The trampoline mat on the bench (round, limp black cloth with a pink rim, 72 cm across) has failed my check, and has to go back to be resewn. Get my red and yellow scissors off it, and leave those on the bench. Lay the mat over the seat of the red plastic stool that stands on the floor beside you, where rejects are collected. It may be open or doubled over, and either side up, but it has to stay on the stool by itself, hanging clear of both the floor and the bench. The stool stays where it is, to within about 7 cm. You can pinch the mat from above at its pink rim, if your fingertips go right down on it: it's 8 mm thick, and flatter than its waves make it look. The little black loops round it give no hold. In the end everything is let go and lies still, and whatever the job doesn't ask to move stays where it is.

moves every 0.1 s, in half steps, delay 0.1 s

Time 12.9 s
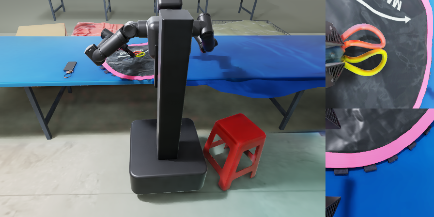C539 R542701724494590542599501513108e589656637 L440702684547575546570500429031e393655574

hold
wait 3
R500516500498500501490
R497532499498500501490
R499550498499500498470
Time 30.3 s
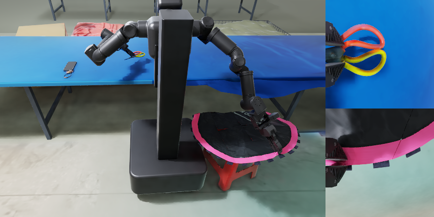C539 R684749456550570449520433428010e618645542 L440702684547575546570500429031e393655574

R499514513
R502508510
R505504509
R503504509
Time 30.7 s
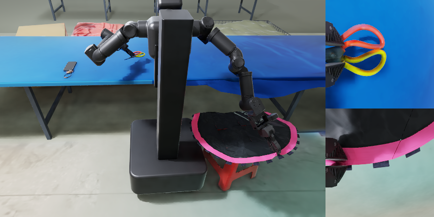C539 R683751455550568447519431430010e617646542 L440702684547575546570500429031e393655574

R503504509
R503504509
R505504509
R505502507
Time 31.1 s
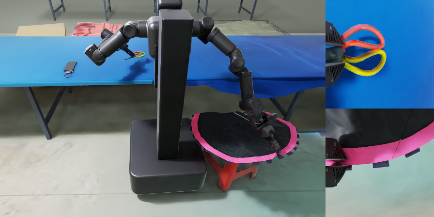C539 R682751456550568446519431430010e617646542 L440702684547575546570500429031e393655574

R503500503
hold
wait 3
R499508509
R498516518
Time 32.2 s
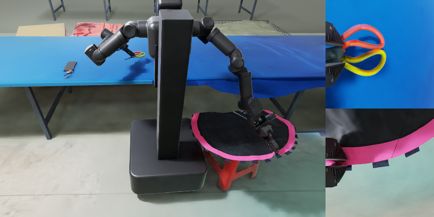C539 R683754460550568446518431430010e617648544 L440702684547575546570500429031e393655574

R500510511
R500510511
R500510511
R499514513501500502491
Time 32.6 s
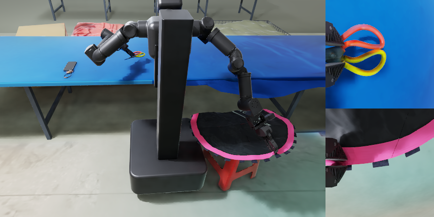C539 R683756462551568446519431430010e617649545 L440702684547575546570500429031e393655574

R499512513
R496508508
R497504503
R499504503
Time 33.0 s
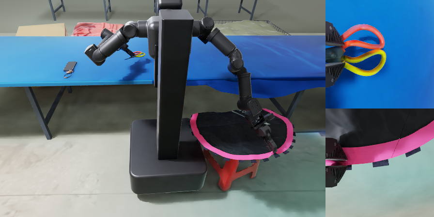C539 R683757464550568446519431430010e617649546 L440702684547575546570500429031e393655574

R499504503
hold
hold
R498502501501500502540
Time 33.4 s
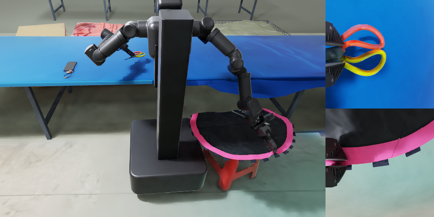C539 R683757464550568446519431430010e617649546 L440702684547575546570500429031e393655574

R498502501501500502540
R500500500500500500534
R500500500500500500517
R500500500500500500506
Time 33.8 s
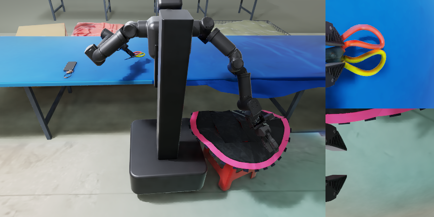C539 R682758464550568447519431430044e617649546 L440702684547575546570500429031e393655574

hold
hold
hold
hold
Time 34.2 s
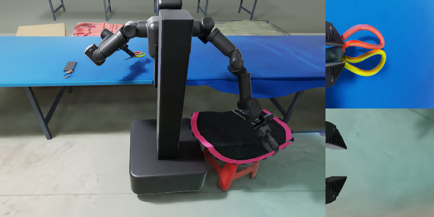C539 R682758464550568447519431430049e618649546 L440702684547575546570500429031e393655574

R496488506
R489478510
R483454513
R478438517
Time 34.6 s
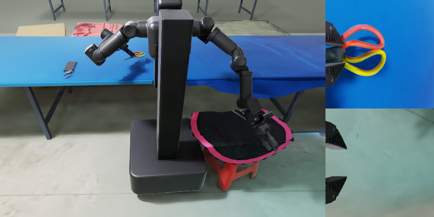C539 R681755466550569447519432430049e622645548 L440702684547575546570500429031e393655574

R484442508
R493454498
R497476497
R499492498
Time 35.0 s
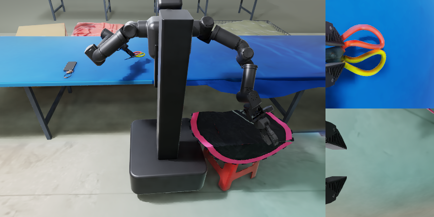C539 R679745468550569447520431430049e631636552 L440702684547575546570500429031e393655574

hold
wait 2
L500516500
L500534500
L501552497
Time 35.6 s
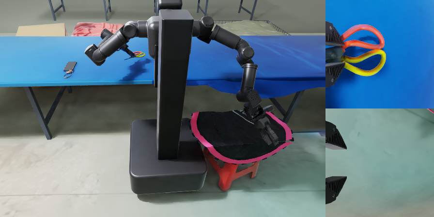C539 R678745468550569447520431430049e631635553 L440704685547575547570501429031e393655574

L502556495
L500550496
L500538496
L501530497
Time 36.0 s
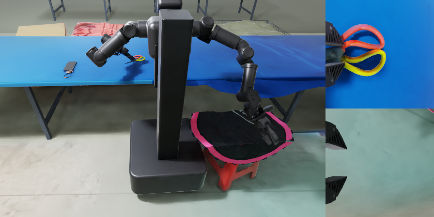C539 R678745468550568447519431430049e631635553 L440713684547575547570500429031e395658573

L501526497
L501522497
L502518499
L502518499
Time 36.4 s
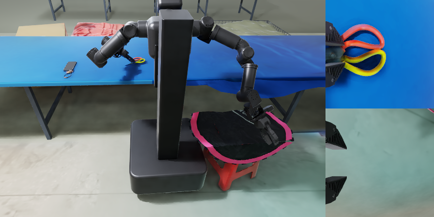C539 R678745468550568447519431430049e631635553 L440717684547575546570500429031e396659573

L502512499
L500512500
L500514500
L502512499
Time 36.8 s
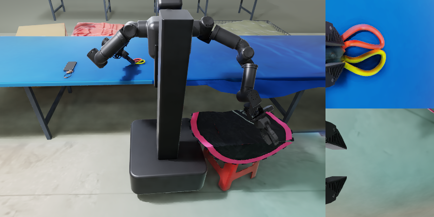C539 R678745468550568447519431430049e631635553 L440720684547575546570500429031e396659573

L502506499
L502504499
L501504497
L501504497
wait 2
L499502498498498501530
L499502498498500501530
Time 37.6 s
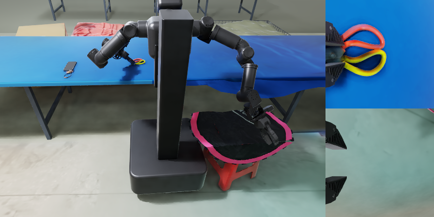C539 R678745468550568447519431430049e631635553 L440721684547575547571500429032e397660573

L503500501500500500526
L501498502500500500511
hold
hold
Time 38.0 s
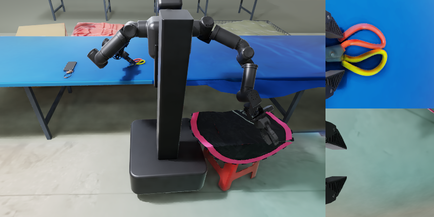C539 R678745468550568447519431430049e631635553 L440721684547575546571500429058e397660573

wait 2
L500486500
L500474500
L497444499
L496422495
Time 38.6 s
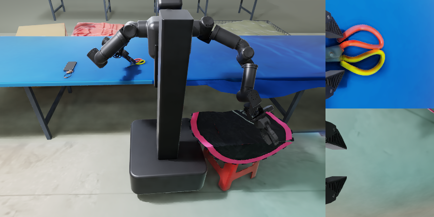C539 R678745468550568447519431430049e631635553 L440717684547576546571499429058e396659573

L492410495
L488410492
L489430493
L492450496
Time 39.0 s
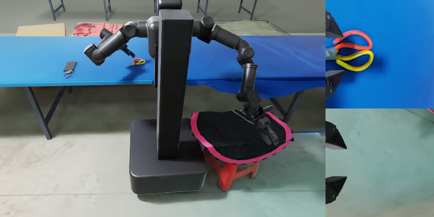C539 R678745468550568447519431430049e631635553 L438700682547576546571499429058e392654573

L499478496
L499494498
hold
hold
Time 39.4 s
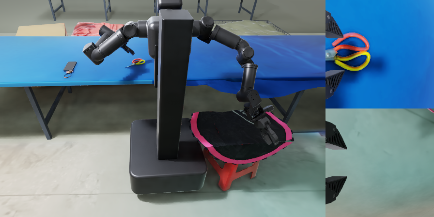C539 R678745468550568447519431430049e631635553 L437696682546576546571500429058e391653573

hold
hold
hold
hold
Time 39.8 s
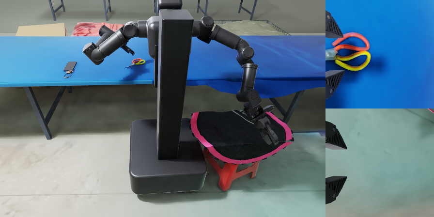C539 R678745468550568447519431430049e631635553 L437696682546576546571500429058e391653572

hold
hold
hold
hold
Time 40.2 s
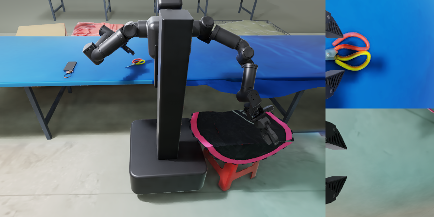C539 R678745468550568447519431430049e631635553 L437696682546576546571500429058e391653572

hold
hold
hold
hold
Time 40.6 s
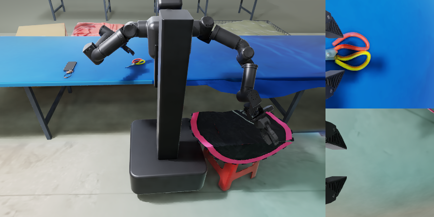C539 R678745468550568447519431430049e631635553 L437696682546576546571500429058e391653572

done
